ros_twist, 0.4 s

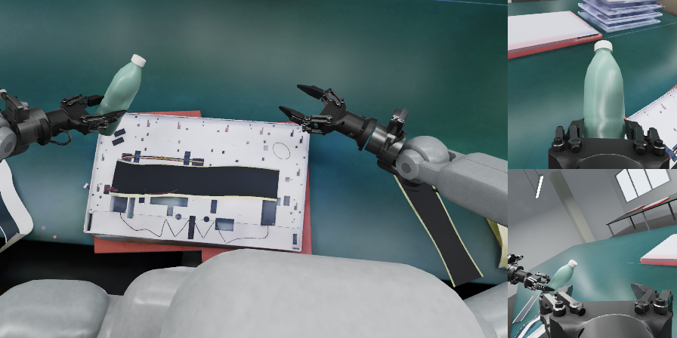R 465 -52 290, 41 90 -12, 80 -42 -42, 89. L 438 363 216, 57 -55 -61, -59 -79 16, 59. Camera 115 -2 1073, 22 2 -97, 9 -100 0

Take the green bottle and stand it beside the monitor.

right_twist: {linear: {x: 0.000, y: 0.000, z: 0.000}, angular: {x: 0.00, y: 0.00, z: 0.00}}
right_gripper: {position: 0.089}
left_twist: {linear: {x: 0.026, y: -0.141, z: 0.011}, angular: {x: -0.10, y: -0.19, z: -0.35}}
left_gripper: {position: 0.019}
